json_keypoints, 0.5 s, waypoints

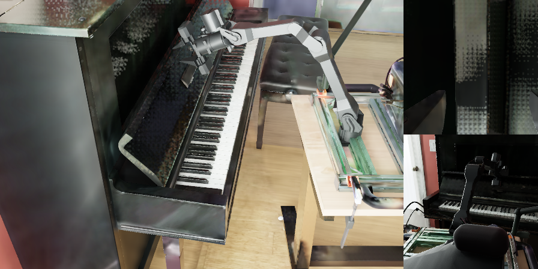R 585 -205 217, 83 -31 -45, -45 9 -89, 49. Camera 462 1209 918, 3 -80 -60, -100 -3 0
{"arm": {"points": [484.9, -167.4, 271.6, 600.5, -207.9, 247.7, 569.6, -201.7, 186.6]}}

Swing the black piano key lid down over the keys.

{"arm": {"points": [496.5, -169.6, 277.4, 611.1, -209.9, 248.9, 578.1, -203.8, 189.3]}}
